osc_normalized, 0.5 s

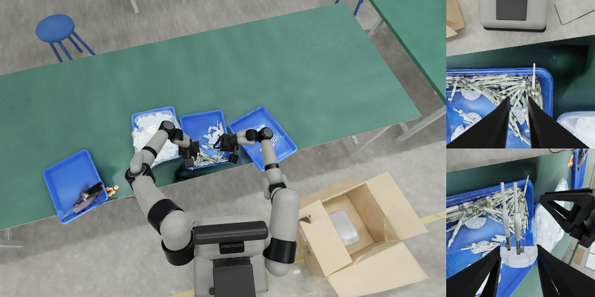R 449 23 124, -2 77 -64, -2 64 77, 39. L 413 148 93, -24 -13 -96, -7 99 -11, 21. Camera -49 16 1284, 39 -2 -92, -7 -100 -1

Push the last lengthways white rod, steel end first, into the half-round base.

[0.000, 0.000, 0.000, 0.000, 0.000, 0.000, 1.00, -0.012, 0.090, -0.115, 0.132, 0.051, -0.017, 0.50]
